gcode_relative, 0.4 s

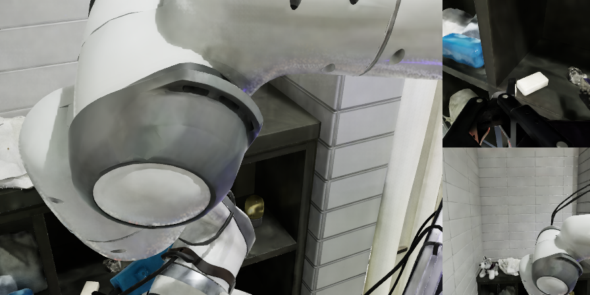R 568 -32 -225, 93 -11 -34, -12 -99 0, 71. Camera 71 422 441, 44 -74 -51, -86 -51 0

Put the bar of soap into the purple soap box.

G91 G1 X0.4 Y0.5 Z-1.9 A0.2 B-0.1 C0.3 S70.7
